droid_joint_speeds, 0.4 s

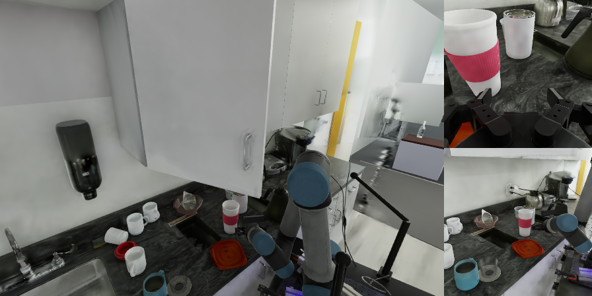R joints -157 -77 158 -215 -136 37, 339 93 74, 72 -49 -50, -56 -83 0, 85. Camera -241 757 852, 71 -60 -37, -65 -76 0

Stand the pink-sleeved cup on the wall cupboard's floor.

[0.09, 0.09, -0.11, -0.11, 0.15, -0.19, 0.00]
